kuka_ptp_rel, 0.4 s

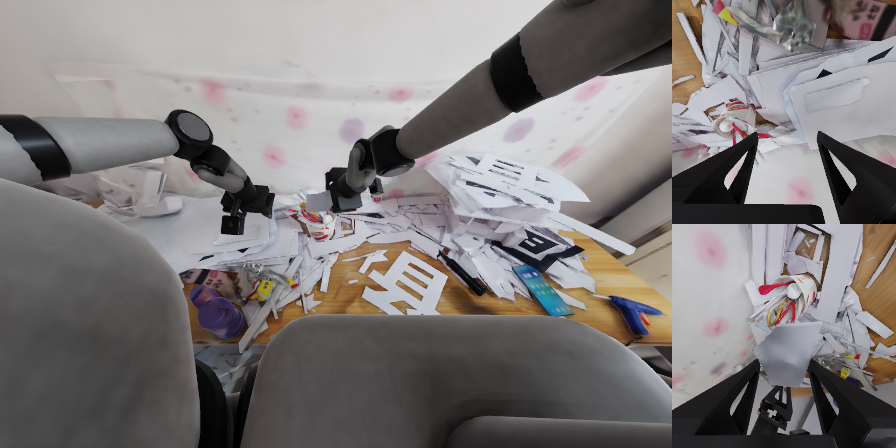R joints -119 12 -118 -94 -118 -3 2, 482 69 261, 48 44 -76, -77 -21 -61, 59. L joints -72 71 -68 -103 -61 -56 -35, 460 283 221, 26 2 -97, 5 100 4, 72. Torso joints 600. Base. Camera 62 58 588, 70 0 -71, 0 -100 1

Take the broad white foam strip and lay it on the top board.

R: GRIP(47.6)
L: PTP_REL {A1 -2.27, A2 2.50, A3 -0.02, A4 -11.47, A5 -14.08, A6 -1.60, A7 7.24}
L: GRIP(72.3)
